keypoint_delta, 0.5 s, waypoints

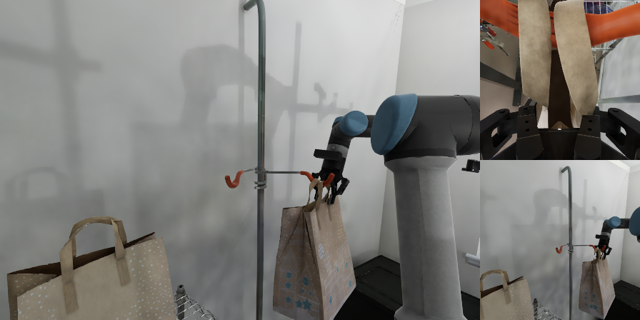R 302 304 957, -29 90 -31, -74 0 68, 40. Camera 596, 0 17 98, 100 -1 0

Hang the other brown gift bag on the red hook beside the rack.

R500498499471501528530501474
